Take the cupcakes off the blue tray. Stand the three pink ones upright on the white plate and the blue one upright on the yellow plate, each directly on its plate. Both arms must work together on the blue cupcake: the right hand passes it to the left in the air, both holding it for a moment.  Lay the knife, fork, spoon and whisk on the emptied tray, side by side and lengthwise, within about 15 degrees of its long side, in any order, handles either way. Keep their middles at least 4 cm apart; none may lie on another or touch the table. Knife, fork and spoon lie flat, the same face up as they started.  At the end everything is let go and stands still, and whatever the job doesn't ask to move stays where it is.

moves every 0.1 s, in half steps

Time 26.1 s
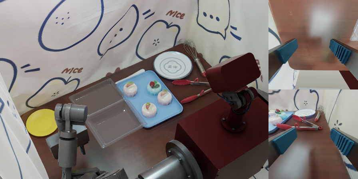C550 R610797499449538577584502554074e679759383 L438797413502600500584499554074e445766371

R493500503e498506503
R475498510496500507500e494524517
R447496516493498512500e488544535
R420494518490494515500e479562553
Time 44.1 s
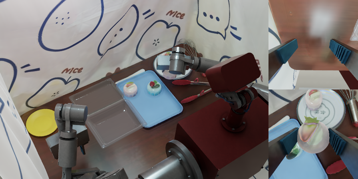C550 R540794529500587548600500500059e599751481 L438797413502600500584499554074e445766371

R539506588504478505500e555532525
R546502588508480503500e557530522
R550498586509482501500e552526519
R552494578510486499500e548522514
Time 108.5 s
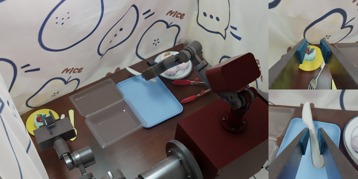C550 R510796522452579539573511568019e596766465 L405785456454526585588501547029e479790346

R508514469495526497500e499504497
R510512469497526498500e499504497
R512512470500526500500e501506498
R513512473502526501500e503506499
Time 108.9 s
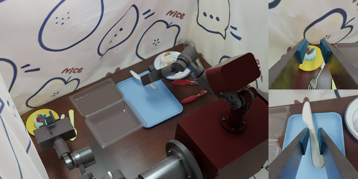C550 R511799516460580545584512553019e596767465 L405785456454526585588501547029e479790346

R513512475502528501500e501504498
R515512476503526502500e498502499
R514510478505524503500e501504498
R515508481504524505500e500502500
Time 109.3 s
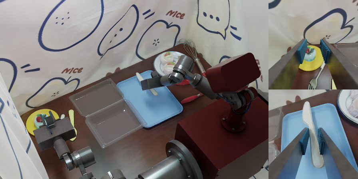C550 R515802511470578555594513533019e596768464 L405785456454526585588501547029e479790346

R515508484504522505500e502502501
R514508485506520506500e502502501
R513506487506518506500e503504499
R512504489506516506500e501502498
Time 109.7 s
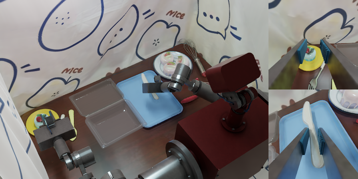C550 R518803508475575562597517518019e597768464 L405785456454526585588501547029e479790346

R509504489504512505500e500502500
R507504493504508505500e500502500
R505504496503506502500e500500500
R504502498502504501500e498498499
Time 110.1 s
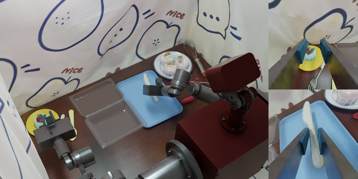C550 R519803507477572565597520513019e597769464 L405785456454526585588501547029e479790346

Re500500500
hold
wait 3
R499510502498494499500
R498522506496490500500
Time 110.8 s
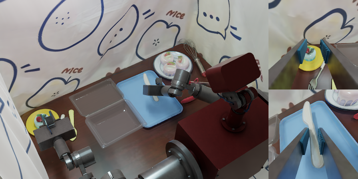C550 R519804507475572564597520515019e598769465 L405785456454526585588501547029e479790346

R499526509494488498500
R499528509494486498500
R499528509494486498500
R500518504496494500500
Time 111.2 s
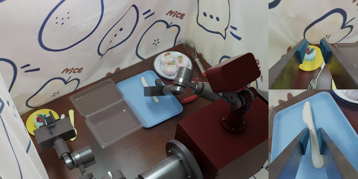C550 R519809509471575559595519523019e602771467 L405785456454526585588501547029e479790346

R501512503497494501500
R500516504497492501500
R501512506498496499514
R501502503500498500513
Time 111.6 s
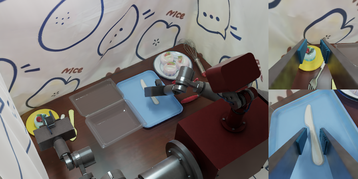C550 R519812509468576557594520527030e604772468 L405785456454526585588501547029e479790346

hold
Re498504492
Re496502491
hold
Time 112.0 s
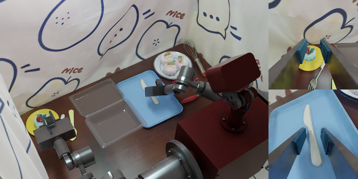C550 R519812510468576556594520527032e604773468 L405785456454526585588501547029e479790346

R502476501
R505454503
R521436516
R540426527
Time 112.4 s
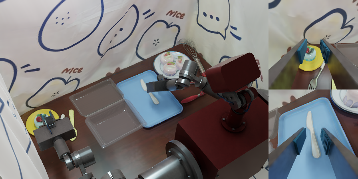C550 R522802511468577556594520527032e604770471 L405785456454526585588501547029e479790346

R537442528500502500518
R528462520500502500518e504498505
R512480510500500500505e500504493
R503496502
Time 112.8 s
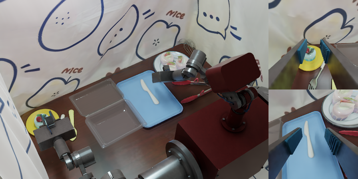C550 R526794515468576556594520526050e605769473 L405785456454526585588501547029e479790346

hold
hold
R506500509e501502498
R519498526500502496500e503500502
R537494547499504490500e503498507
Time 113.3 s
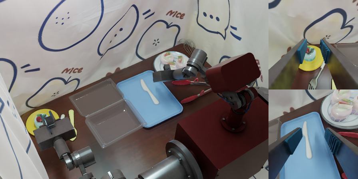C550 R529794517470577556595518527050e606769473 L405785456454526585588501547029e479790346

R554494565499504487500e506496509
R571496578495504485500e510498511
R589500584493506481500e513496513
R601506583491506480500e515496514
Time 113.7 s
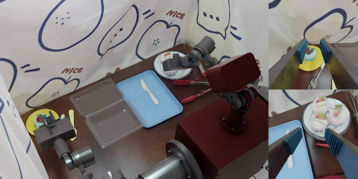C550 R545794534481582554597506524050e608768476 L405785456454526585588501547029e479790346

R608512576488504481500e516496515
R612516566485502483500e518496516
R611520553482500484500e516494515
R602522541482498487500e516494515
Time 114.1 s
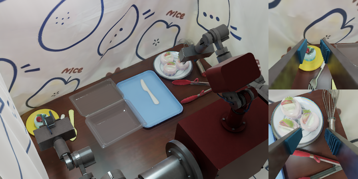C550 R568796547492589545597496524050e611767479 L405785456454526585588501547029e479790346

R591522529483498489500e516496512
R575520519484498492500e512496510
R555516511489498495500e509498508
R533510504492498497500e507500504
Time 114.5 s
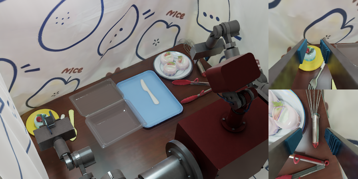C550 R581800551496593536596494527050e613766482 L405785456454526585588501547029e479790346

R513506501e502500501
R503502499
hold
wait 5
R499516509501498498500e506504499
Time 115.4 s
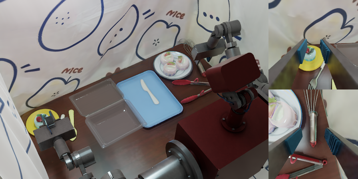C550 R583801552497594535596493527050e614766482 L405785456454526585588501547029e479790346

R495552527501496498500e516508501
R494576539500494500500e522510502
R499566528e519510503
R501530510e510506499
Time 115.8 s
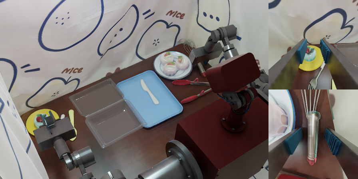C550 R582814557496594534595493530050e617767482 L405785456454526585588501547029e479790346

R501506503
hold
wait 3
R500500500500500500495
R500500500500500500495
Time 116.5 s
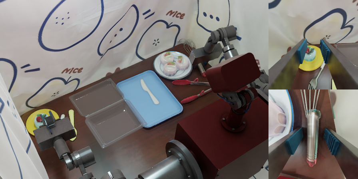C550 R582814557496594534595493530047e617768482 L405785456454526585588501547029e479790346

R500500500500500500490
R500500500500500500490
R500500500500500500490
R500500500500500500490
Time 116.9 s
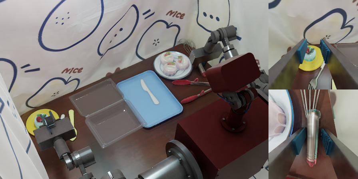C550 R582814557496594534595493530032e617768482 L405785456454526585588501547029e479790346

R500500500500500500490
R500500500502500501490
R500500500500500500490
R500500500500500500490
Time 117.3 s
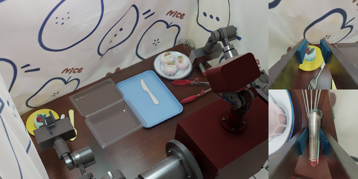C550 R582814557496594534595493530025e617767482 L405785456454526585588501547029e479790346

R500500500500500500495
R500500500500500500495
R500470500500500500495
R500442500500500500505
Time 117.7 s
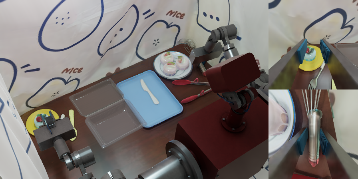C550 R582811557496594533595493530025e616766483 L405785456454526585588501547029e479790346

R499412502
R500394500
R499410502
R499434502
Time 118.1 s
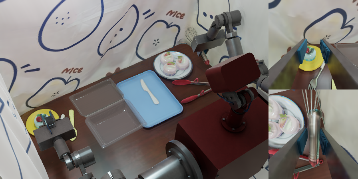C550 R582792557496594534595494530025e613758489 L405785456454526585588501547029e479790346

R499466502
R500490500
R502500501
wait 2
R474504481500496500500e491504492
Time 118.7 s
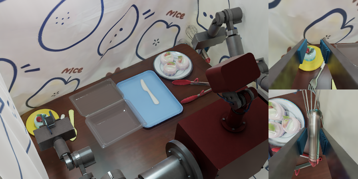C550 R582789557496594534595494530025e613756490 L405785456454526585588501547029e479790346

R410516429500490500500e467516470
R345528360501482498500e442526442
R315536303501474498500e429530422
R327534275500472500500e431526414
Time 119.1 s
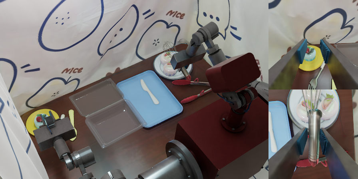C550 R550794526492593535591492541025e602762478 L405785456454526585588501547029e479790346

R368526289497474501500e445520423
R424514358499482502500e467510448
R473504445500494500500e488504478
R496502491
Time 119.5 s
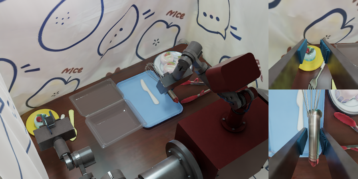C550 R536798500488594532585493551025e595764467 L405785456454526585588501547029e479790346

hold
hold
hold
R502512501
R502524501
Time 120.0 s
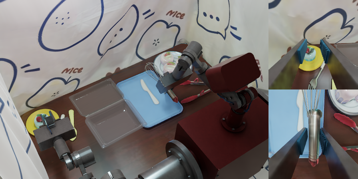C550 R536798501488594533586493551025e595764467 L405785456454526585588501547029e479790346

R503528499
R503516499
R502518501
R502526501
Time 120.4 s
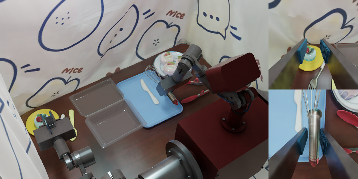C550 R536803501488594533586493551025e597767466 L405785456454526585588501547029e479790346

R502526501
R502528501
R503528502
R504530500
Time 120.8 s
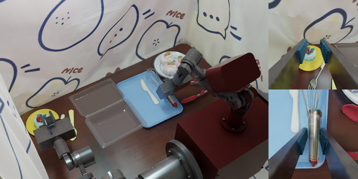C550 R537809501488594533586493551025e599770465 L405785456454526585588501547029e479790346

R503530499
R502520501
R502508501500500500517e509502508
R500502500500500500517e506500509
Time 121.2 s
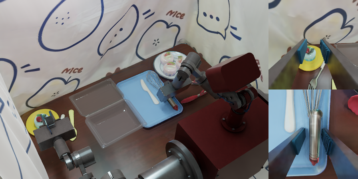C550 R537813501488594532586493551038e601771465 L405785456454526585588501547029e479790346

R500500500500500500507
hold
hold
hold
R500472500
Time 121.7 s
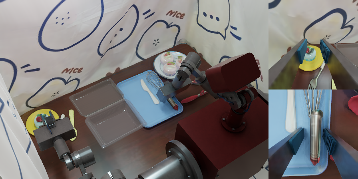C550 R538812501489594532586493551042e601771465 L405785456454526585588501547029e479790346

R500442500
R515418498506498506500
R533404493512498510500
R552408488518500516500
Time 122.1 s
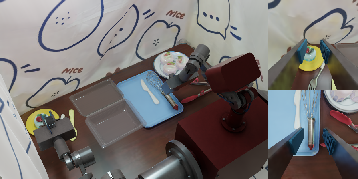C550 R542794500483591538586495551042e601769469 L405785456454526585588501547029e479790346

R565412487522500521500
R571418485523500519500
R568418486523498519500
R554436489516498515500
